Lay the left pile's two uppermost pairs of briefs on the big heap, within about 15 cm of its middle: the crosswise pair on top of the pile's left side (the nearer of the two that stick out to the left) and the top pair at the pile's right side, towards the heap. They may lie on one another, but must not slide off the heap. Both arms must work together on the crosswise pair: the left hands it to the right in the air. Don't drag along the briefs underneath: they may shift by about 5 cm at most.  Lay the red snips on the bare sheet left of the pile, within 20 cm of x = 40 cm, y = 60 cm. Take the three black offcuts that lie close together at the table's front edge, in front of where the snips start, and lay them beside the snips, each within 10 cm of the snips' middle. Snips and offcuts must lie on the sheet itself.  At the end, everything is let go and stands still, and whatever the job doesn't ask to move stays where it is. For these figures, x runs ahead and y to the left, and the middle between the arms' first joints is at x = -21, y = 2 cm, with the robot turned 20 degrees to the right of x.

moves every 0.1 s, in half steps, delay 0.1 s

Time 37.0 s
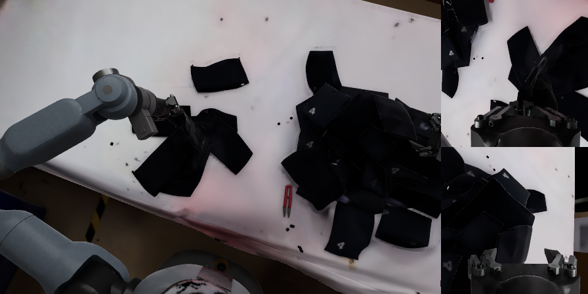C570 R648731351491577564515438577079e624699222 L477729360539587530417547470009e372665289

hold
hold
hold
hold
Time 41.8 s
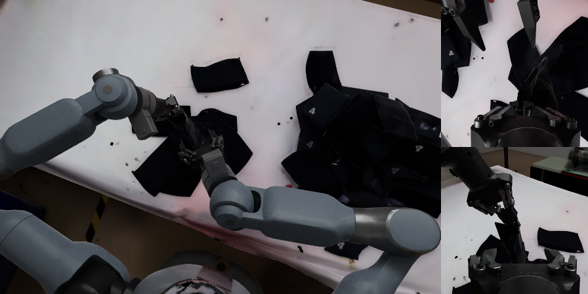C570 R486722342467558575592501540079e599678269 L477729360539587530417547470009e372665289

R499504496
R499502496
hold
hold
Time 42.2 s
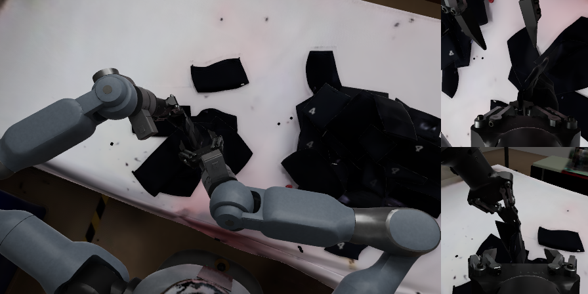C570 R485722341467558575592501540079e599678269 L477729360539587530417547470009e372665289

hold
hold
hold
hold
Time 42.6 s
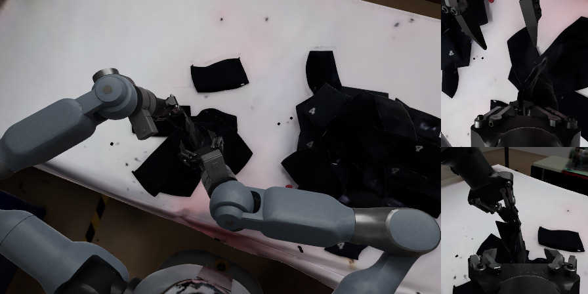C570 R485722341467558574592501540079e599678269 L477729360539587530417547470009e372665289

hold
hold
hold
hold
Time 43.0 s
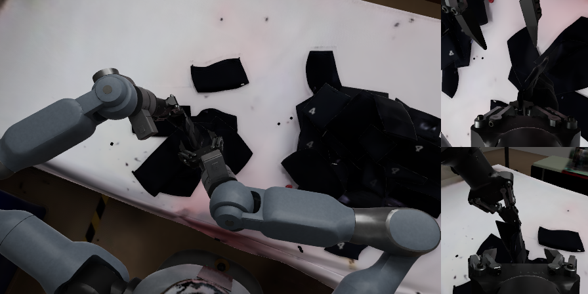C570 R485722341467558574592501540079e599678269 L477729360539587530417547470009e372665289

hold
hold
hold
hold
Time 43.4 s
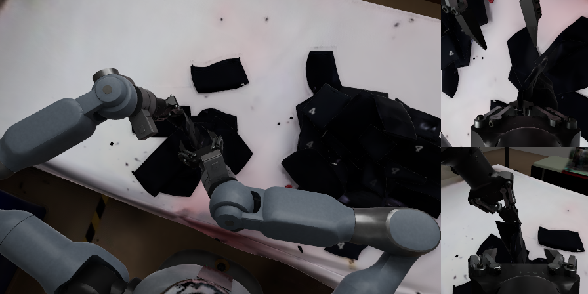C570 R485722341467558574592501540079e599678269 L477729360539587530417547470009e372665289

hold
hold
hold
hold
